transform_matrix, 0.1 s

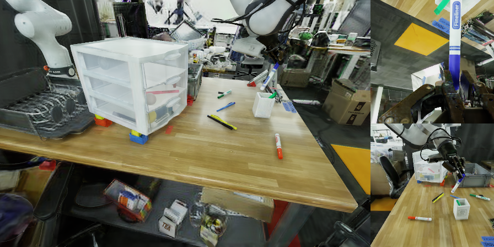R 652 -131 254, -7 -70 -71, 100 -8 -1, 14. Camera 190 531 424, 73 -40 -55, -47 -88 2
matrix: 0.049 0.996 -0.069 0.652 0.705 -0.084 -0.705 -0.131 -0.708 -0.014 -0.706 0.254; gripper: 0.014

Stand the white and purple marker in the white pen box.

matrix: 0.029 0.997 -0.077 0.665 0.521 -0.081 -0.850 -0.136 -0.853 -0.015 -0.521 0.254; gripper: 0.000
